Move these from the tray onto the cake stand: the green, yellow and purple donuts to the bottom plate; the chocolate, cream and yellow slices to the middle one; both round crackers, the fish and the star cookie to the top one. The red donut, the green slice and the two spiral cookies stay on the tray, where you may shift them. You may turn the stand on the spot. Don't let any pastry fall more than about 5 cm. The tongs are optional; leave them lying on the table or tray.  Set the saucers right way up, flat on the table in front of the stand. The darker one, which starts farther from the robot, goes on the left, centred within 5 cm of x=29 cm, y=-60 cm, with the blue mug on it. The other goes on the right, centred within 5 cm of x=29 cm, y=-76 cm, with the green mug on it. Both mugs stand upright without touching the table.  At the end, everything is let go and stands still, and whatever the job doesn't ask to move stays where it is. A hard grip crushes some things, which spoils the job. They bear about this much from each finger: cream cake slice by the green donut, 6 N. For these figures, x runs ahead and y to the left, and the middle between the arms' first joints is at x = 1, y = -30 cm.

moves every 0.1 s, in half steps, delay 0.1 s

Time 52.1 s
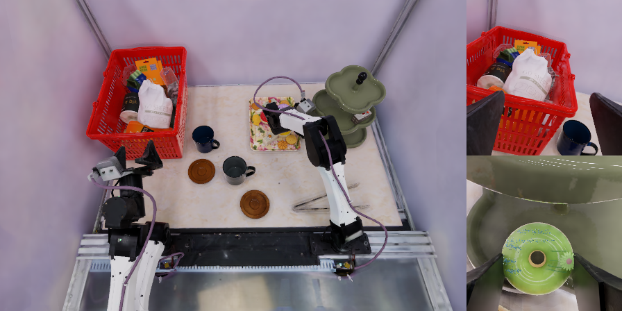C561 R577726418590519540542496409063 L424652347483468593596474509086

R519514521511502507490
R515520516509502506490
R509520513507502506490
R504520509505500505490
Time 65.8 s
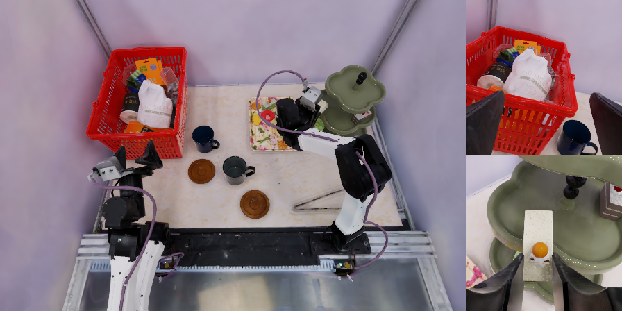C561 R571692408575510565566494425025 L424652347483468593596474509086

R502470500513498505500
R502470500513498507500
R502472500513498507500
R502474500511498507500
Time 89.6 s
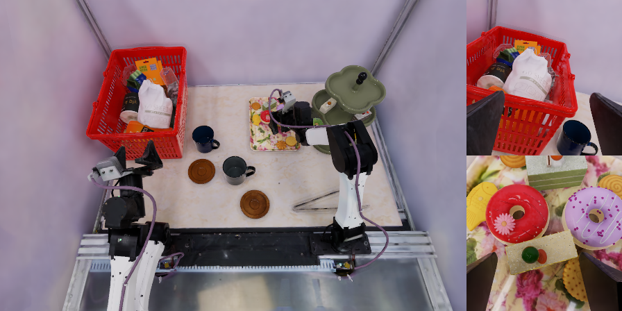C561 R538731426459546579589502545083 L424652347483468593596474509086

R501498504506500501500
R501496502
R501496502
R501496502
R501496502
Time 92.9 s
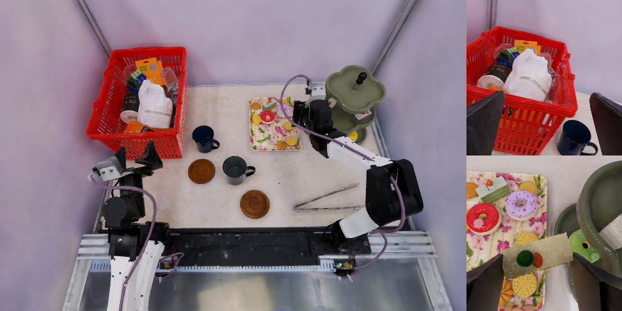C561 R562693404508535593600500491064 L424652347483468593596474509086

R639454394521580497500
R628492408515562498500
R611508424511548497500
R583510448507532498500
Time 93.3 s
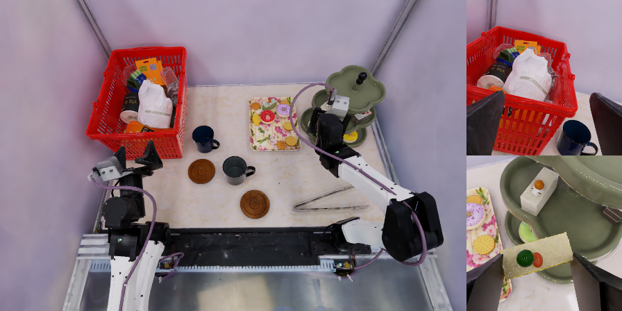C561 R579690390536528589593499463064 L424652347483468593596474509086

R564502466506524499500
R537490482508516502500
R523484489508510502500
R516484494508508502500
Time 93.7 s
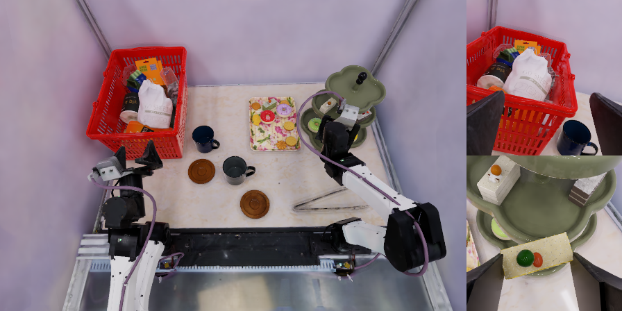C561 R585692386542528586590498457064 L424652347483468593596474509086

R516482494508508502500
R516484494508508502500
R516484494506508501500
R516484496506508501500
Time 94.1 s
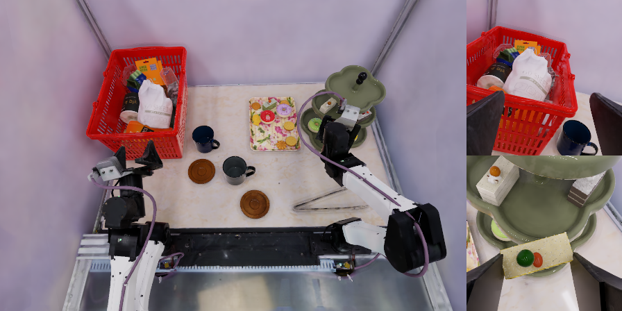C561 R585692386543526586590499456064 L424652347483468593596474509086

R511488497504506501500
R504496499
hold
hold
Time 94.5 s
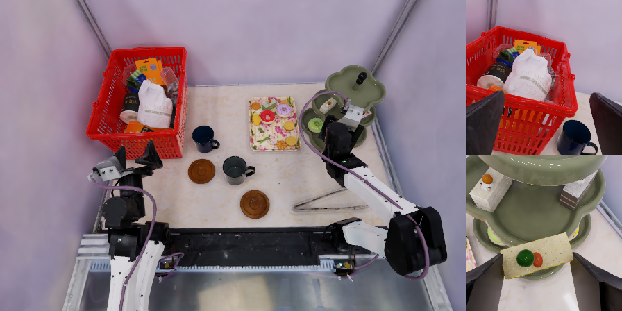C561 R587690385546525585588500453064 L424652347483468593596474509086

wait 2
R500496518502496500500
R500492533504492501500
R514490561504492499500
R522488586504490499500
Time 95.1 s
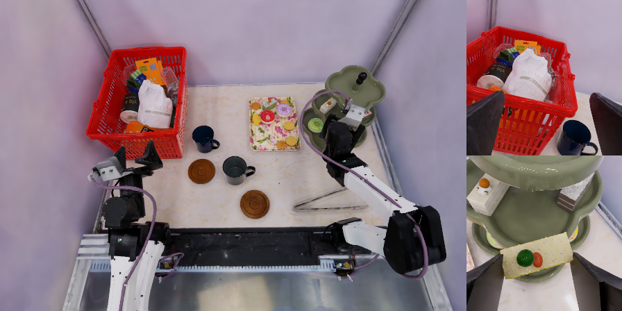C561 R589691387547525585587501451064 L424652347483468593596474509086

R522496586504492499500
R519506575506492499500
R505522547502490499500
R499528529499492498500
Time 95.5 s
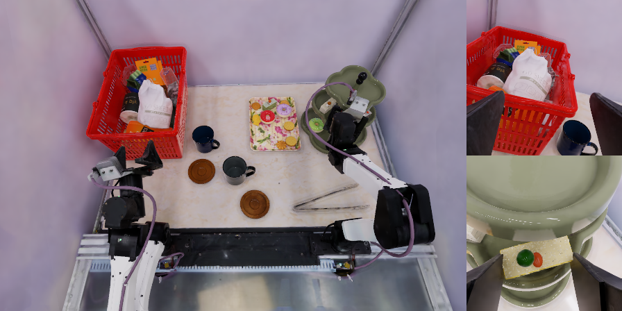C561 R595694397548525584586502450064 L424652347483468593596474509086

R494518517499492498500
R491512510499492498500
R492510508497492497500
R492512506495492497500
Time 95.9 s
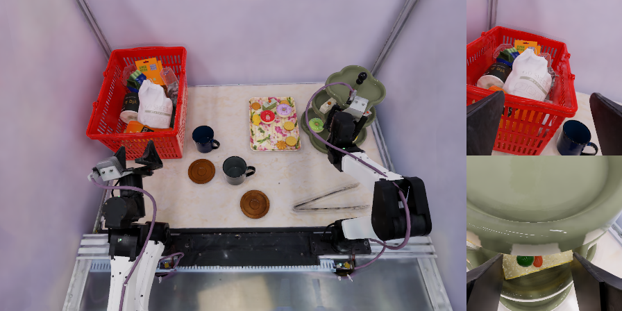C561 R595694398548524584587503450064 L424652347483468593596474509086

R493514504495492497500
R493514504495492497500
R493514504495492497500
R495512503497494497500
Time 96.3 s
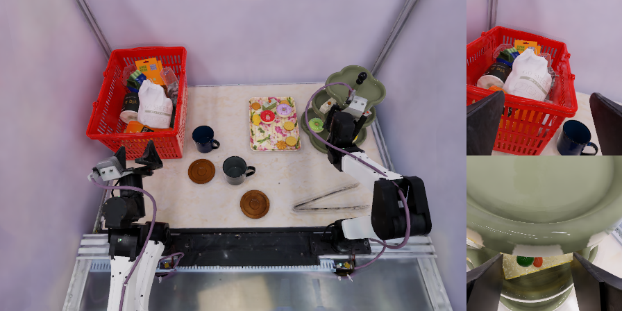C561 R594695399546524585588502452064 L424652347483468593596474509086

R498508500
hold
hold
hold
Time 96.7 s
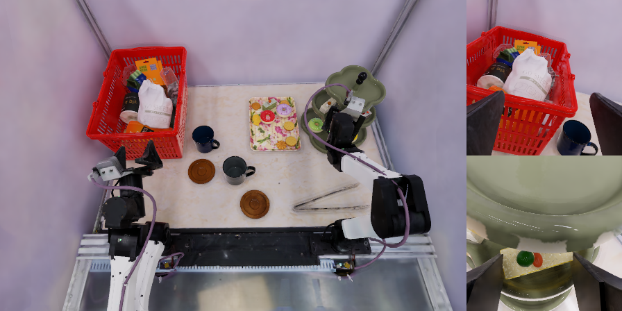C561 R593696399545525586589500454064 L424652347483468593596474509086

hold
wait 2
R502498500500502500518
R500498500500502500518
R500498500500502500515
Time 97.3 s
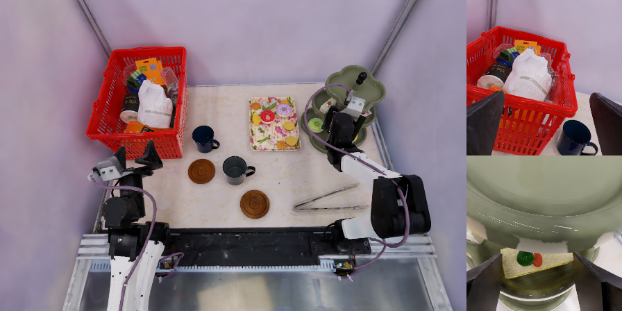C561 R593696399545525586589500454080 L424652347483468593596474509086

hold
hold
hold
hold
hold
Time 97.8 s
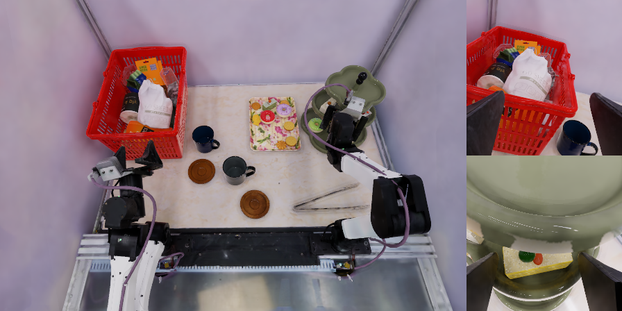C561 R594696399545525586589500454081 L424652347483468593596474509086

hold
R499498485496504501500
R499500471492506500500
R487492437492508500500
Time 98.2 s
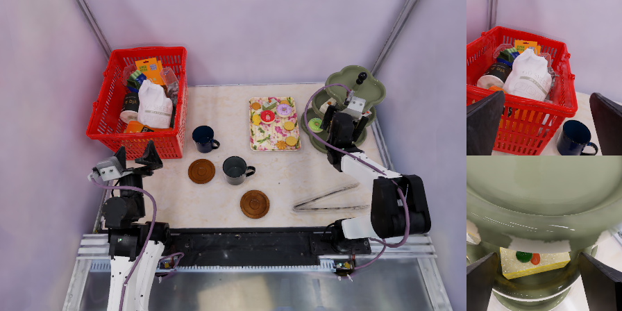C561 R595697398547526584588499452081 L424652347483468593596474509086

R475480409496510501500
R457482405500512502500
R454498410499516504500
R438530458490522508500
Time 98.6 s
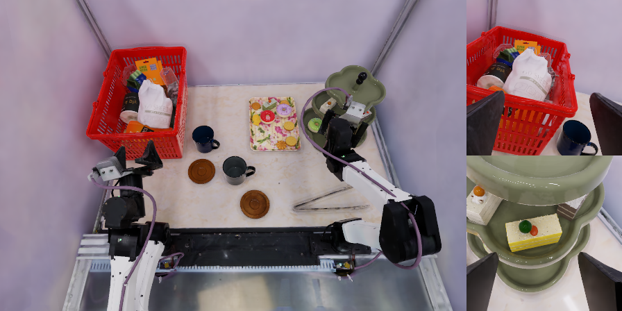C561 R587689387548523585587502450081 L424652347483468593596474509086

R425556494484524508500
R409568546477520509500
R398568582477516511500
R404564604478508513500
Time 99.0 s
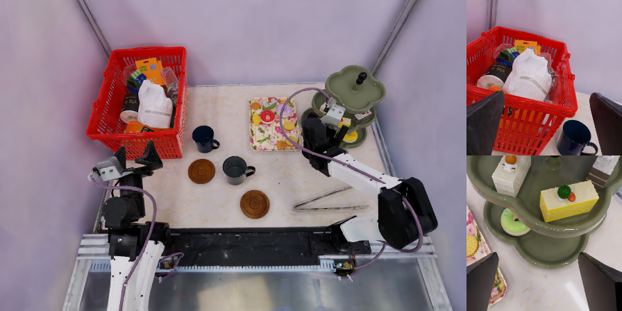C561 R572698393552533579584500445081 L424652347483468593596474509086

R412568614476502513500
R425574613475496510500
R426578616472490512500
R429580612470488513500
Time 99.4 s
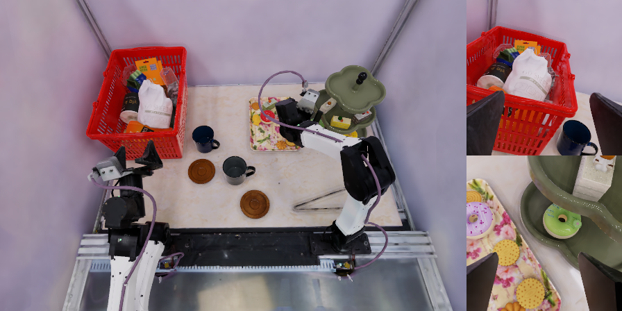C561 R558707414550542576584499445081 L424652347483468593596474509086

R436578610468486513500
R452566595472490512500
R462556579477490511500
R475542552482494508500
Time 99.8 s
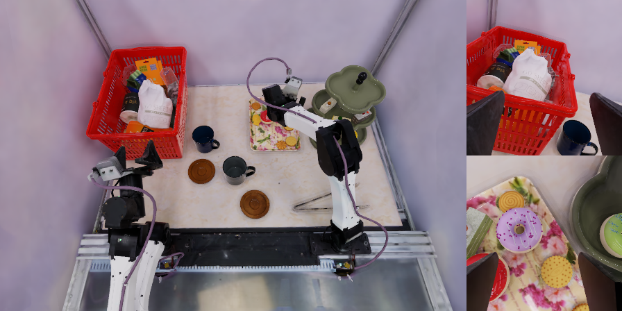C561 R548716433544551574586499449081 L424652347483468593596474509086

R485526535488496505500
R494518515491498504500
R501514502491498502500
R505514497491498502500
